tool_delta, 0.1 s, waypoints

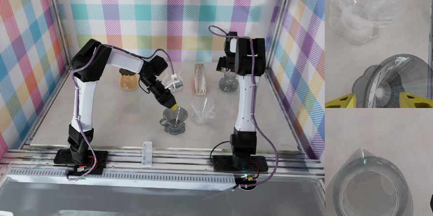R 351 742 1192, 23 85 48, 92 -3 -38, 93. L 47 753 932, 65 73 -22, 17 -42 -89, 41. Camera 843, 0 63 77, 100 0 0

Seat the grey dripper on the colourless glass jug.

R505491443502503493501 L495490508505503499501
